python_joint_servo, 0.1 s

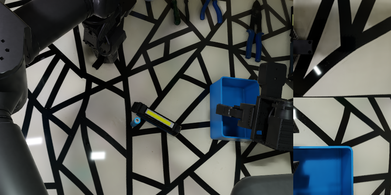R joints -33 -72 60 -149 -127 9 -84, 288 -201 126, 30 -3 -95, -10 -99 0, 42. L joints -82 26 -97 -66 104 72 19, 481 135 13, 1 0 -100, -61 -80 -1, 21. Camera 150 204 853, 23 -22 -95, -5 -97 22
right.servo_j([-0.572, -1.255, 1.041, -2.595, -2.208, 0.150, -1.468])
right.gripper.move(0.042)
left.servo_j([-1.432, 0.448, -1.692, -1.155, 1.822, 1.261, 0.337])
left.gripper.move(0.021)

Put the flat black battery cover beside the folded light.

left.servo_j([-1.432, 0.451, -1.691, -1.159, 1.821, 1.259, 0.334])
left.gripper.move(0.000)
